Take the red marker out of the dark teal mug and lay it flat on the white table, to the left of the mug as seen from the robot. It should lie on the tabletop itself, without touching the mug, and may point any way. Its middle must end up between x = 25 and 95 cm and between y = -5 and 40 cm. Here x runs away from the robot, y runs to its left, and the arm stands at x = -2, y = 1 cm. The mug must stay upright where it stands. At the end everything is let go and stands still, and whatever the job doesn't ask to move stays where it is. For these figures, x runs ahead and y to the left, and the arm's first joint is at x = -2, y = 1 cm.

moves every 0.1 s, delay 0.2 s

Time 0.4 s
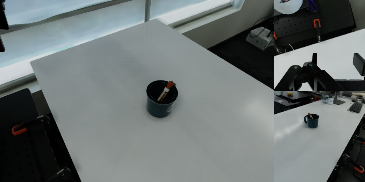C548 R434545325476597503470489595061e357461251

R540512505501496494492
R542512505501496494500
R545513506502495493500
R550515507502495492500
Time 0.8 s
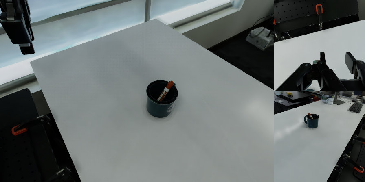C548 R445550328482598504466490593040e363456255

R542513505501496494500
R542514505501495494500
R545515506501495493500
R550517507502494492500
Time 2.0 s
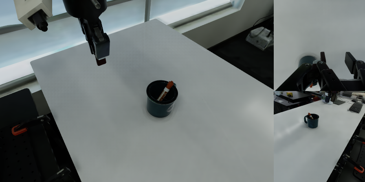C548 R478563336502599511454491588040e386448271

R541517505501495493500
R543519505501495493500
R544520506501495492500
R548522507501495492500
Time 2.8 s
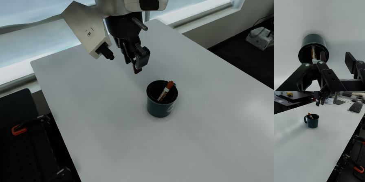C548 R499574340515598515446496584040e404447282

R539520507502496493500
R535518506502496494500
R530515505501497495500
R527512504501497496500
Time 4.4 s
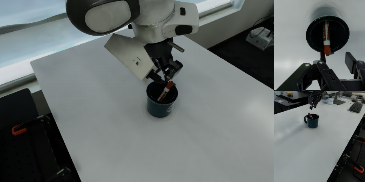C548 R520586345526595520439500579040e423454295

R504500500
R502500500
hold
hold
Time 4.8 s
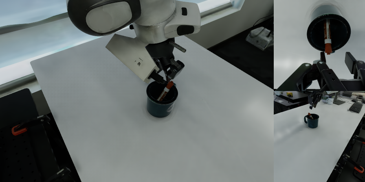C548 R522586345526594521439500579040e424454295

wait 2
R502506498500497500500
R505513497500495500500
R506527498500495500500
R507538500500497500500
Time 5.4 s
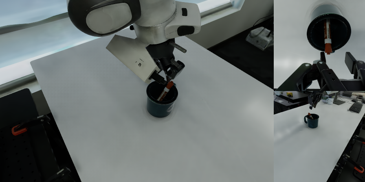C548 R522586345526594521438500578040e425455295

R506545503
R506547504
R506542505
R506535504
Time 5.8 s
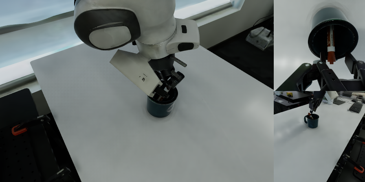C548 R523596345526594522435500576040e431458297

R506526504
R505519503
R504512503
R503507502
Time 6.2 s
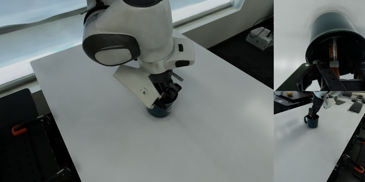C548 R524606346525594522435500576040e439464300

R502503502
hold
R500500501500500499488
R500500500500500499488
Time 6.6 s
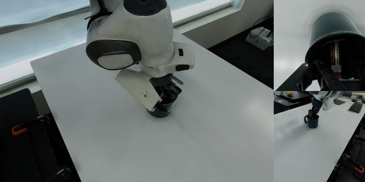C548 R524609346525594522435500576040e442466300

R499500500500500500491
hold
hold
hold
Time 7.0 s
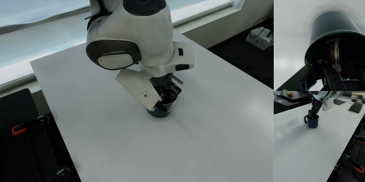C548 R525609346526594522435500576028e442466300

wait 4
R499500499500500500473
R499500499500500500473
R499500499500500500476
R499500500500500500483
R499500500500500500484
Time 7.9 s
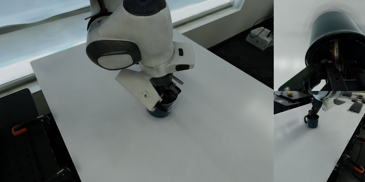C548 R525609346526594522435500576017e442466300

R499500500500500500484
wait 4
R499493500
R499486500
R499473500
R500460500
R499446501
R498437501
R496436502
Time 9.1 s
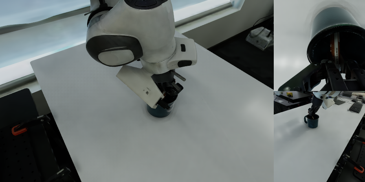C548 R526604347527594523435500576017e439464299

R495440502
R494458500
R493475498
R493489497
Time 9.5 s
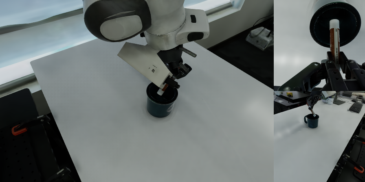C548 R528588348527593524434500575017e430457297

R494496497498501502490
R495497498
R496496498
R497495499
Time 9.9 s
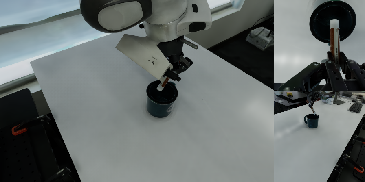C548 R527585348527593523434500575017e427455295

R498494500
R499495500
R499497500
hold
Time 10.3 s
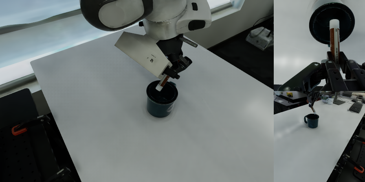C548 R526584348526594522435500576017e426455295

hold
hold
hold
hold
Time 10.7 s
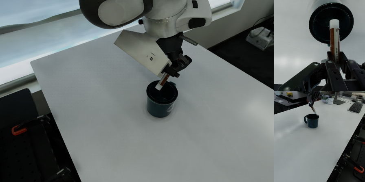C548 R526583347526594522435500576017e425455295

hold
R491500512497500504490
R482500523493500508490
R483499524494500508490
R482498530493501509490
R482500532491501510490
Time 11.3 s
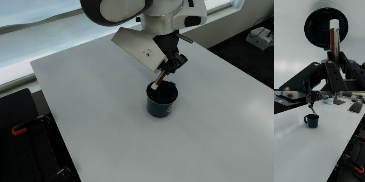C548 R522584350521596518434500576017e425455296

R480502533490501511490
R480508537489501512490
R481515539489501513490
R483521539488501513490
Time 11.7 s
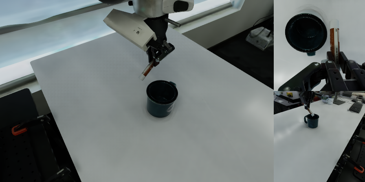C548 R513583358511599510435500576017e423455299

R486530539488500513490
R488537538488500514490
R489541537489500514490
R493547534488500514490
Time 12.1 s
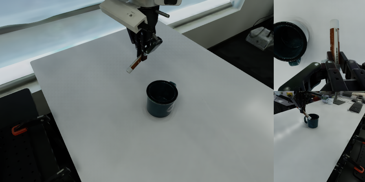C548 R504586367498600498435500576017e426458306

R495551531488500514490
R496553529489500514490
R499556526490501514490
R500559523490501513490
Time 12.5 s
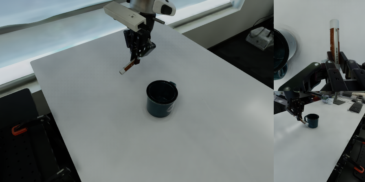C548 R499597373485598485435501576017e433467316

R501554520492501512490
R502552519495501509490
R503549518498501506490
R502540516500501504490
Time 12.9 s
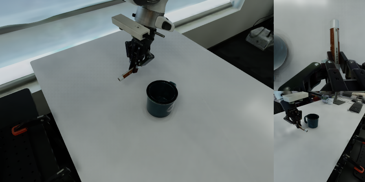C548 R497610375474593475434502575017e441480325

R501531514501501503490
R500523513502501503490
R500518513503501502490
R499514512503501502490
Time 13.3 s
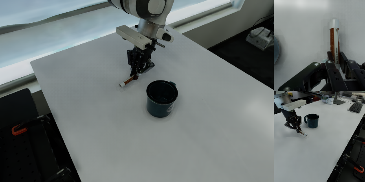C548 R498619376472592472434503575017e444488329

R499513512503501502490
R498512512503501502529
R498512512503501502529
R498513511503501502528
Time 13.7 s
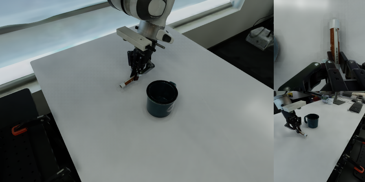C548 R498620377472592472434503575017e445489329

R498513511503501502519
R499512510503501502510
R500509508502501502500
R502506505
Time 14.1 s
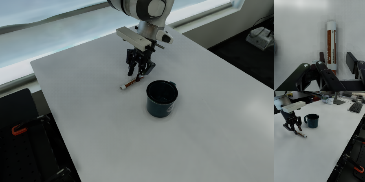C548 R497621378471592472434502575044e445490330

R502502502
hold
R500498499
R499497499
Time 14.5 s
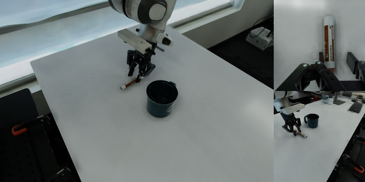C548 R498624379470592474435500576045e446493330

R498498499
R498498499
R498488498500500500515
R499478498500500500515
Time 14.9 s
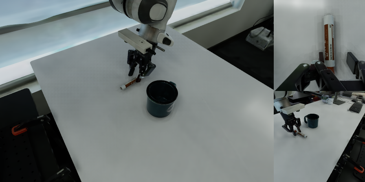C548 R498624380470592474435500576045e447493330

R500461499500500500521
R500447499500500500513
R500435499499500501518
R501430498499500501512
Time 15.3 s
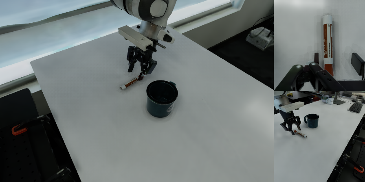C548 R499619381470592475435500576063e446491329

R501435498499500500515
R502442497499500500509
R500462495498500500506
R499479494
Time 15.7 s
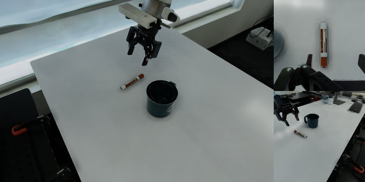C548 R500601383470592476435499576084e443484326

R498492493
R498498493
R499499493
R499499493
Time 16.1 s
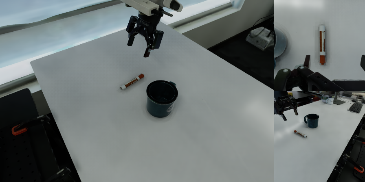C548 R500594383470592476435499576087e442481325

R500499494
R501499495
R501499496
R501499498
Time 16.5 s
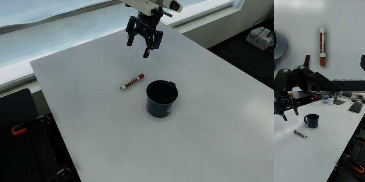C548 R500594382470592475435499576087e442481325

hold
hold
hold
hold
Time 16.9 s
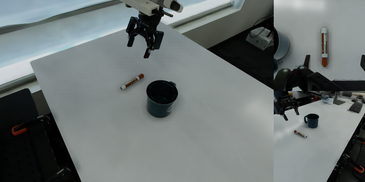C548 R500594381470592474435500576087e442481324

hold
hold
hold
hold
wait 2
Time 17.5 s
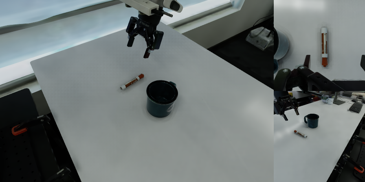C548 R500594381470592474435500576087e442481325

hold
hold
hold
hold
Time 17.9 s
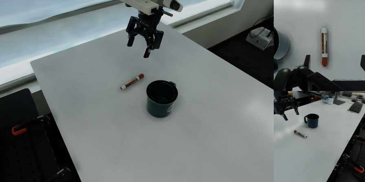C548 R500594381470592474435501576087e441481325

done
